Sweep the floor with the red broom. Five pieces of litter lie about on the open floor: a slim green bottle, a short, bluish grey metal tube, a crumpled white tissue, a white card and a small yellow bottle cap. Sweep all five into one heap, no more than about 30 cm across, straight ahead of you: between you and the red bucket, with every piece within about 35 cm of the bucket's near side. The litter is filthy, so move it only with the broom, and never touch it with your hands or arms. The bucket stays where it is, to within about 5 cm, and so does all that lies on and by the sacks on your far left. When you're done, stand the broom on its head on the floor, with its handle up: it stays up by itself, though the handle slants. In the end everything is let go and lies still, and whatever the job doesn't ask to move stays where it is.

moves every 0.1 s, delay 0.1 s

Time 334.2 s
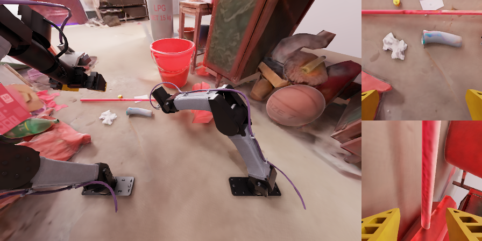C551 R495625384519552583495416553048 L414569336500589545600500500093

R502511540502498503500
R495504535505496504500
R489493524509495505500
R487485517513494506500
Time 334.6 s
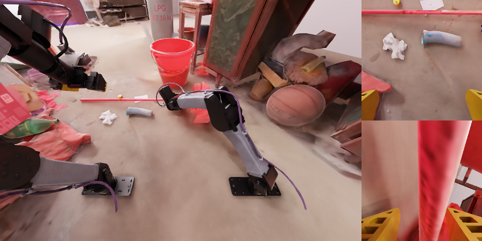C551 R501632395523550584494415552048 L414569336500589545600500500093

R489479511516495507500
R494478505518496506500
R496469504521497508500
R496462503523498509500
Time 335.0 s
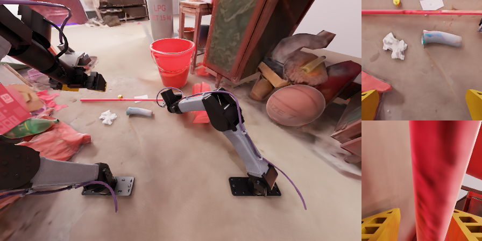C551 R499632398518539590495409541047 L414569336500589545600500500093

R497458501524498509500
R498454500525498510500
R499450500526499511500
R499446500527500512500
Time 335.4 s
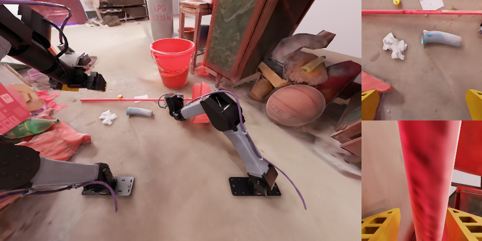C551 R501631398516524596498403524047 L414569336500589545600500500093

R498445500527500513500
R499452499525500512500
R498463499518499510500
R496474499513498507500
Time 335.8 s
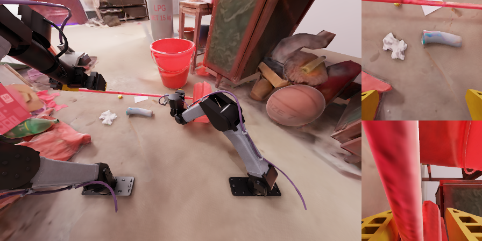C551 R502621399516505599506400504047 L414569336500589545600500500093

R495483498508497505500
R494488498506497504500
R494492498504497503500
R494493499503497503500
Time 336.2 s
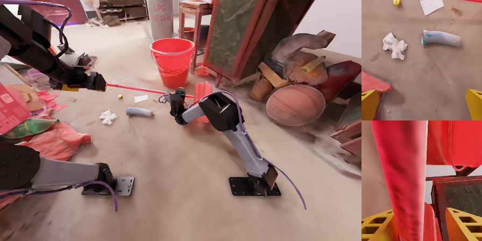C551 R502617399517499599509400497047 L414569336500589545600500500093

R495494499503497503500
R496496500502497502500
R496497500
R496499500
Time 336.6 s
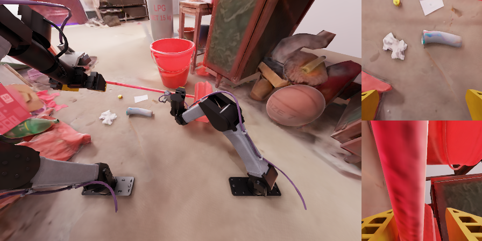C551 R502616399517497598511401495047 L414569336500589545600500500093

R496500500
R497500501
R498500501
hold
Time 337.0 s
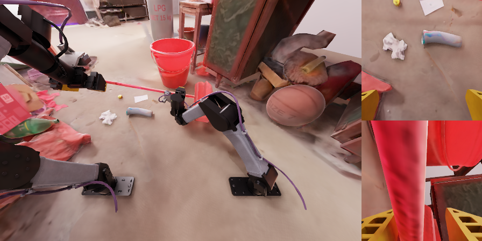C551 R502615399516496599511401495047 L414569336500589545600500500093

hold
hold
hold
hold
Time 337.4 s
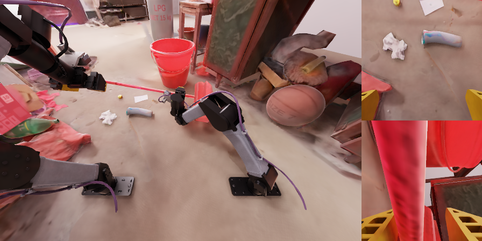C551 R501615399515496599511401495047 L414569336500589545600500500093

R500500500499501500460
R500500500499501500460
R501500500500501500475
R501500500499501497479
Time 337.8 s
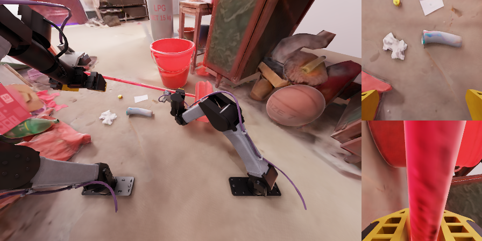C551 R501615399514496599514401494023 L414569336500589545600500500093

R501500500499501497479
R501500500499501497479
R502491499500501502490
R503483499501502508490
R504471496503502515490
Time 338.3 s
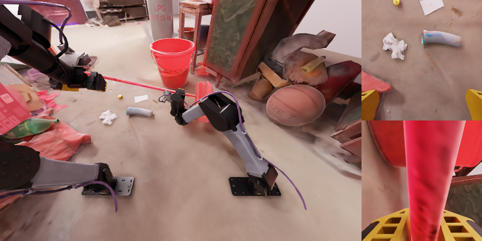C551 R501616399514497599514401495023 L414569336500589545600500500093

R506459494505502521490
R514442488507503528490
R520427482508504533490
R529416474509506536490
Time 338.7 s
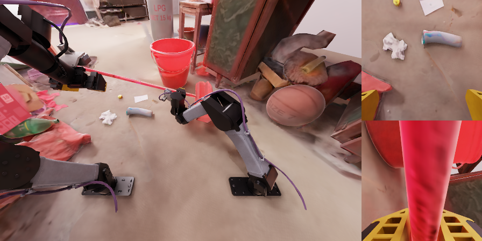C551 R502612397515499599524403495022 L414569336500589545600500500093

R524429479508506528490
R528427475508506526490
R534430471507507526490
R545430464506508527490
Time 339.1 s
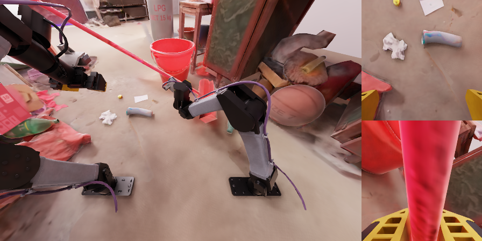C551 R509596392519499598548413490022 L414569336500589545600500500093

R537438472507508522490
R536445475508508519490
R537458477507508516490
R542466475504508515490
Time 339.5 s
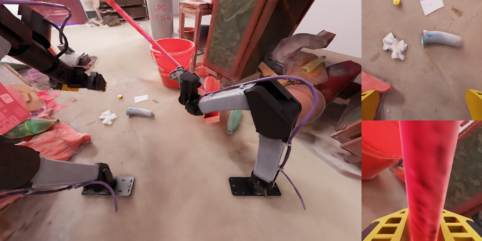C551 R517582385523498597563424484022 L414569336500589545600500500093

R537466478505508513490
R542459479507509515490
R546459477508510515490
R552462474507511515490
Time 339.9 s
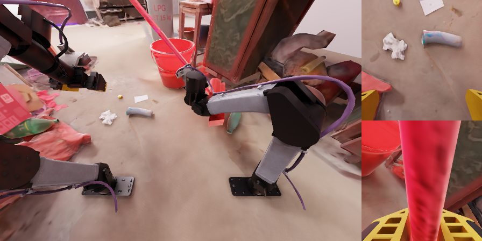C551 R525578379527500596568430481022 L414569336500589545600500500093

R545465478506510513490
R544465478507510513490
R543468477506510513490
R544471476506510513490
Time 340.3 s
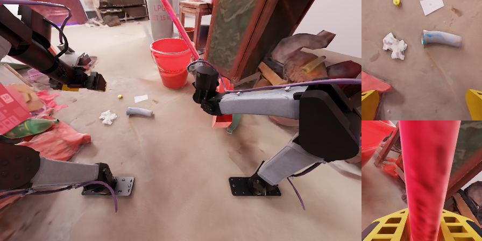C551 R536572375533500594573437474022 L414569336500589545600500500093

R543471477506510512490
R534475482506508510490
R529479484505507509490
R525481485505506509490
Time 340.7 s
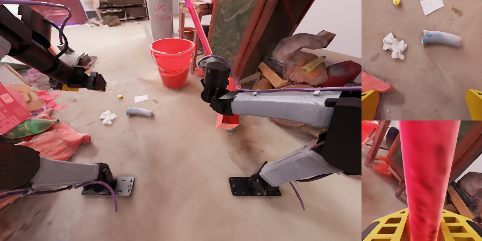C551 R544568371538501592576443469022 L414569336500589545600500500093

R525481484505506508490
R525479484505506508490
R524478485506506508490
R523479486506506508490
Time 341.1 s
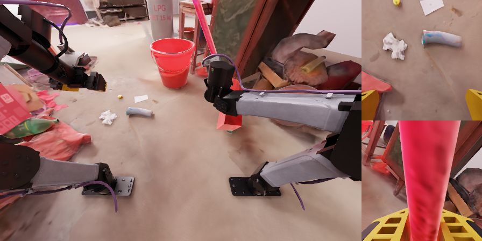C551 R548567369540502592577445468022 L414569336500589545600500500093

R522481486505506507490
R522481486505506507490
R520481487505506506490
R518482488506505506490
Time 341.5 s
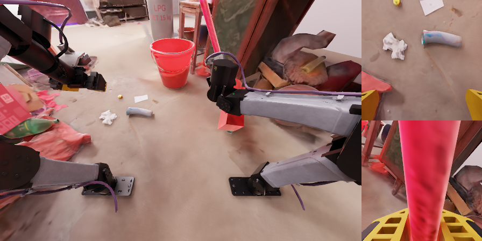C551 R550566368541503591578447466022 L414569336500589545600500500093

R516483489505505506490
R515484489505505506490
R515482490506505506490
R515481490506505506490
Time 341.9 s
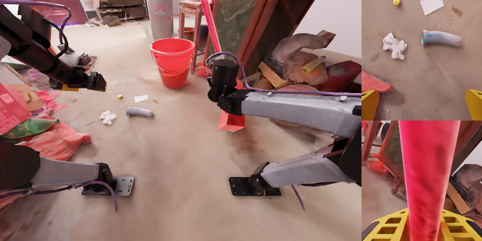C551 R551566367542504591578447466022 L414569336500589545600500500093

R513482491506504505490
R509489494504503503490
R503496498
hold
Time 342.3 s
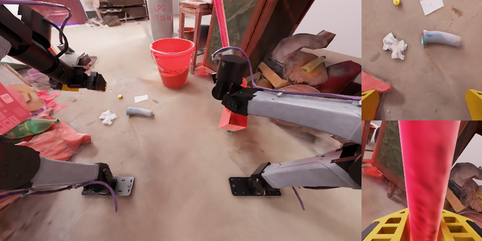C551 R555561365545501589578452461022 L414569336500589545600500500093

R498502501
R498502502
R498502502
R498501502
R498501502
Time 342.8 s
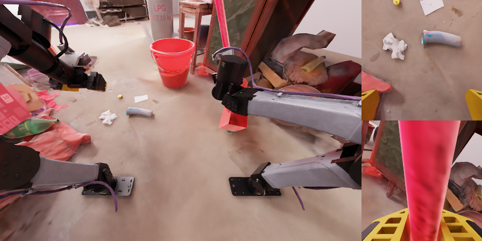C551 R555561365546501589578452460022 L414569336500589545600500500093

R498501502
R498501502
R498502501
R498502501
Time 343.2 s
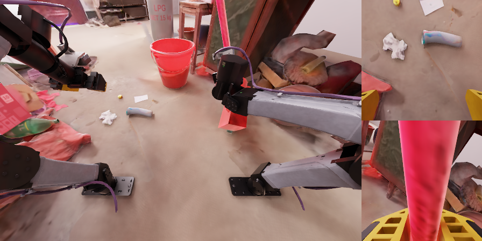C551 R555561365546500589579453460022 L414569336500589545600500500093

R498502501
R498502501
R498502501
R498502501
R498502501
R499502501
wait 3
R513501494500502500490
R527502488500505500490
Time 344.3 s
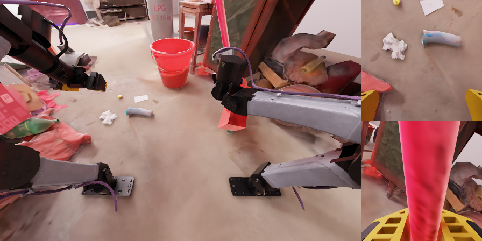C551 R555561365546501589578453460022 L414569336500589545600500500093

R540500482500507500490
R547491477502507501490
R546485475503507502490
R542494476502505502490
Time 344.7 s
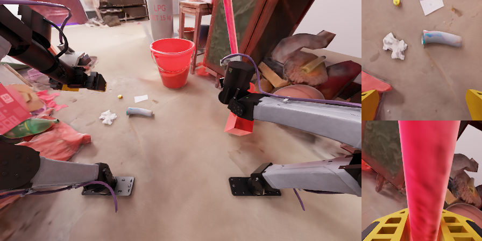C551 R566564361553501585575451455022 L414569336500589545600500500093

R539506478500504500490
R535514481499503499490
R526522484
R518525487
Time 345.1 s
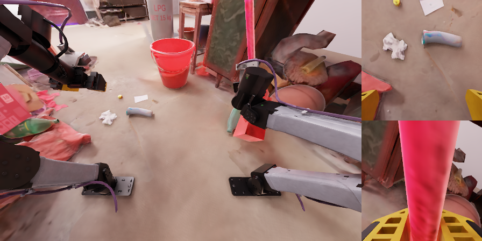C551 R580568355559502581571451449022 L414569336500589545600500500093

R513525489503498502490
R509525493505498502490
R506523495507498503490
R502514498508498503490
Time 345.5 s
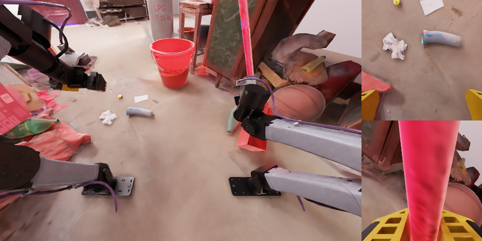C551 R584582351559505581570448452022 L414569336500589545600500500093

R498511502506499503490
R496509504506499502490
R492506506505498503490
R488506507504498503490
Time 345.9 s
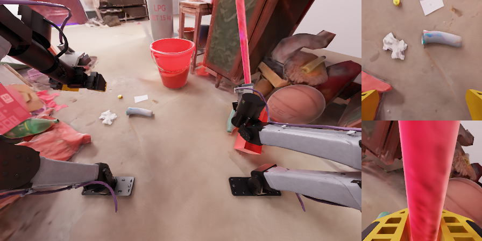C551 R584589352558503581571449451022 L414569336500589545600500500093

R483503511505499504490
R475501517505500506490
R468500525506501508490
R462498530509501511490
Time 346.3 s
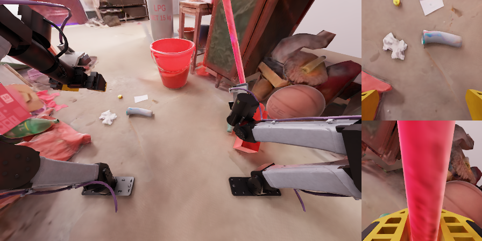C551 R582590355561502579566444451022 L414569336500589545600500500093

R461496529511498512490
R457495531513496514490
R453493534515494515490
R451491536516493517490
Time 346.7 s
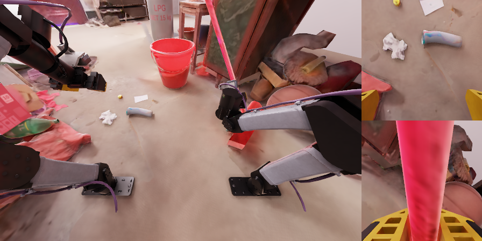C551 R575592362567502574559438449022 L414569336500589545600500500093

R449491536517493517490
R450491535516493517490
R454494532514494515490
R455496530512494514490
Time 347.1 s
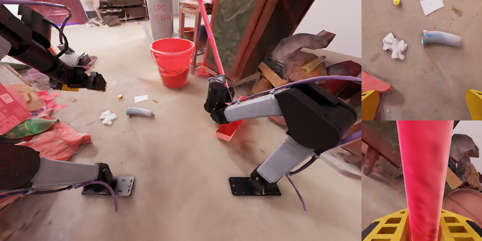C551 R563590372566501575562443447022 L414569336500589545600500500093

R454498529510493512490
R456499527507493510490
R453501526506491508490
R451502525504489507490
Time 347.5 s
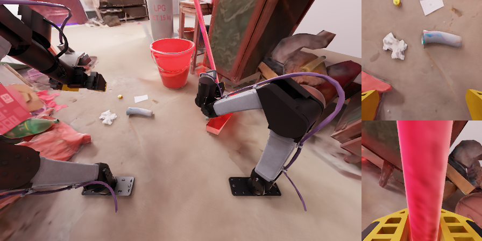C551 R553589380563500577567450445022 L414569336500589545600500500093

R452503523503489506490
R448503522503485506490
R444503521502482506490
R445503519501482505490
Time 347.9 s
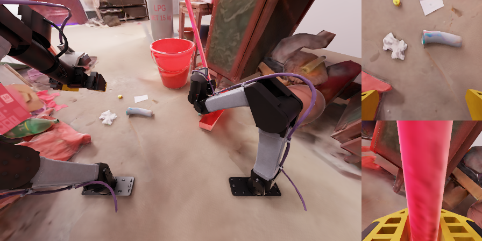C551 R542589387559499581571452448022 L414569336500589545600500500093

R441504517501479505490
R438504515501477504490
R445504512500479504490
R441504510500479504490
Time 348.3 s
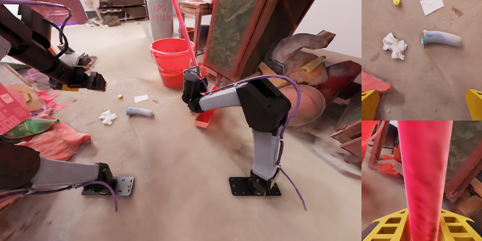C551 R530589391547499588578453458022 L414569336500589545600500500093

R438504508500478504490
R440504507500479504490
R438505506499480503490
R437506506499482503490
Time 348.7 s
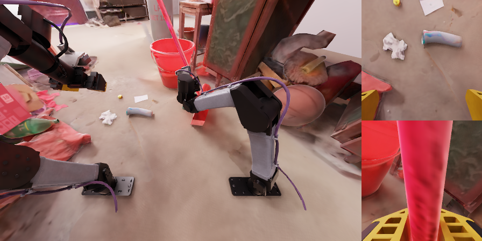C551 R518589393534499594583453470022 L414569336500589545600500500093

R442506505498484503490
R446507503498486502490
R450508502498487502490
R469497501499491502490
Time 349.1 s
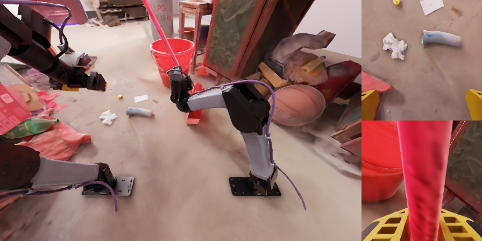C551 R506589395525500597585453478022 L414569336500589545600500500093

R486485500500494502490
R499464497500494502490
R506443495500494502490
R505426480499488501490
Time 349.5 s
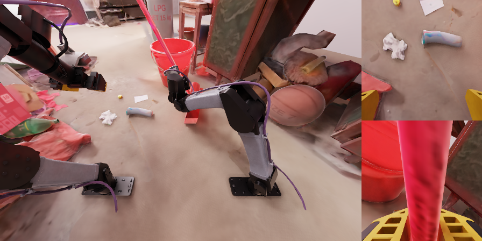C551 R503589395522501598585451481022 L414569336500589545600500500093

R504429479501490503490
R504422468503487504490
R500435464502485503490
R497450461499483500490
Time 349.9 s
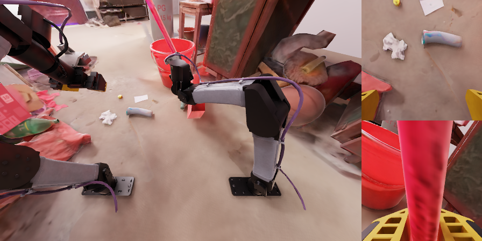C551 R504571390513500599587453489022 L414569336500589545600500500093

R494463469499487499490
R493473479500490500490
R495481487500493501490
R498485491500496501490
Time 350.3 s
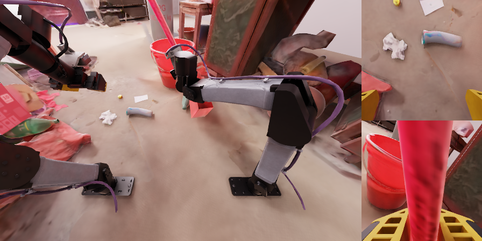C551 R503564383503502600588452498022 L414569336500589545600500500093

R500483491501497501490
R501480491502497503490
R501479491502498503490
R501480492502499503490
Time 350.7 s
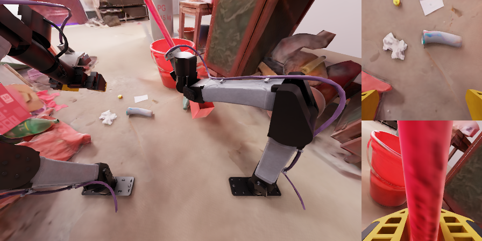C551 R503565383501504600587450501022 L414569336500589545600500500093

R500486495502499503490
R499495499
hold
R499501502
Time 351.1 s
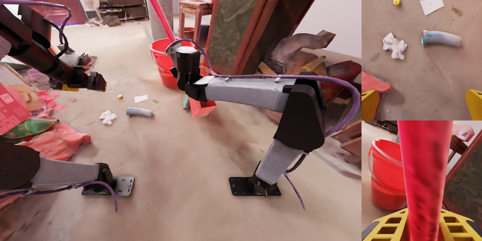C551 R503560381499502600588453501022 L414569336500589545600500500093

R499501502
R499501502
R499501502
R500501502
R500501502
R500501502
R500501502
R500501502
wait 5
R497501494500495500490 L506502499503505499487
R496501486501489500490 L513504497506509498487
R495501476501482500490 L522506495510516496492
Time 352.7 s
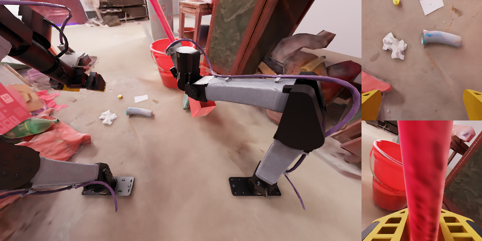C551 R502560380497502600588453503022 L414570336501590545600500499084

R498499466501477500490 L528502495515521495500
R499488461503475502490 L532498498519524495500
R497479459505473504490 L533498500520526494500
R495479459506472504490 L534498502520526494500
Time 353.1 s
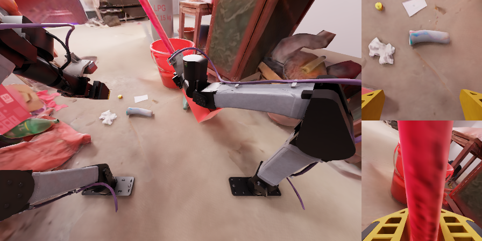C551 R500565372476506597584451524022 L421574332512585551599496483080

R495485460506471503490 L535498502520527494500
R496489461506472502490 L536497502521527494500
R496490461506472502490 L536497501521528494500
R496487459506471503490 L536496500522528494500
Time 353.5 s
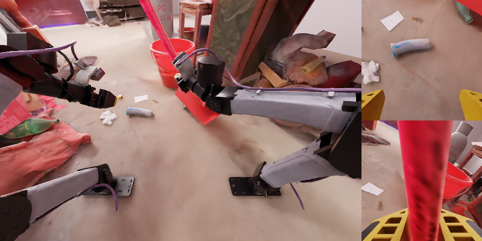C551 R499564361451506587576454546022 L429577331529576558592494462080

R496484457507471503490 L537496499522528494500
R496484456508471503490 L538496498522528494500
R496486455508471503490 L538495497522528493500
R496489455507470503490 L537494496522528493500
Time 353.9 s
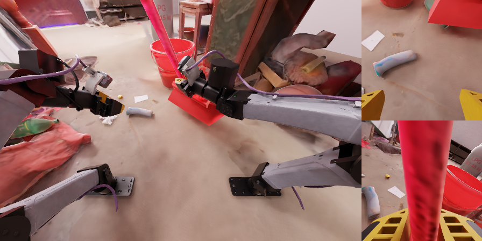C551 R497563350429505570562456565022 L438580329547566559581496441080

R496489455507470503490 L537495495522528493500
R497489455507470503490 L537495494522528493500
R497489453508470503490 L537495493523528493500
R499496453508470503490 L536494492523528493500
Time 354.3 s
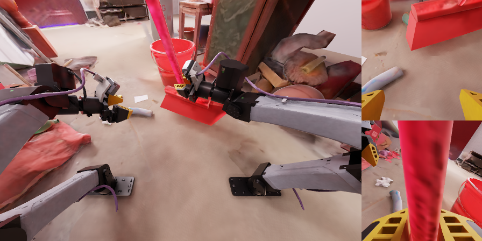C551 R496563340412504548542458580022 L448583328564554555565501424080

R500503454508470503490 L535494491523528493500
R503515458507471503490 L534493491522527492500
R504522461508472503490 L532494490521526492500
R504517470509478504490 L525494492517521493500
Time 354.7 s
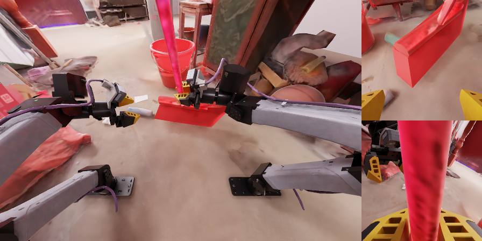C551 R495568329403504523519460589022 L457584326578542546546511412080

R503524476508483503490 L523496493516519494500
R503531482507487503490 L522497492515518494500
R504538485506489502490 L523499491514519494500
R504542489505492501490 L525500490515521494500
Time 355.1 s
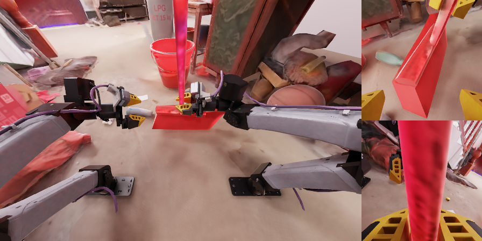C551 R496576323400502506504459591022 L463585325587533537532520407080

R505541491505495502490 L528501489517523493500
R505525493507498503490 L534503488517524493500
R505511495508499503490 L535502489516521493500
R504507497505500501490 L532500492515518493500
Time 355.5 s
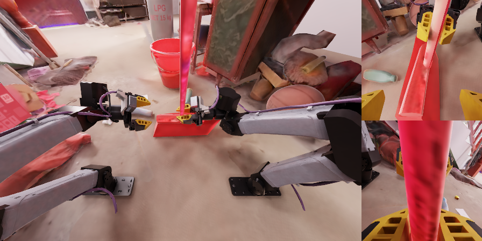C551 R496586321400502501500459591022 L472588323594526522514530405080

R504506497504500501490 L522496494512513494500
R504506497504500501490 L518496497508509495500
R504506497504500501490 L516496496505506496500
R503505498503500501490 L516499495503505497500
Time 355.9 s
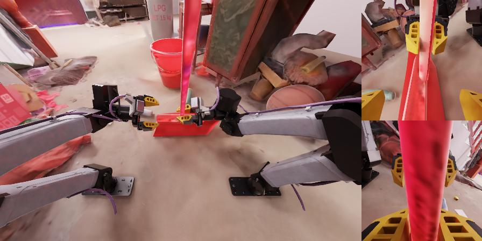C551 R497587320400502501500458591022 L480588322597521513504540408080

R502503499 L514502497501503498500
R501502500 L511503500
L510504501500501499500
L510504501
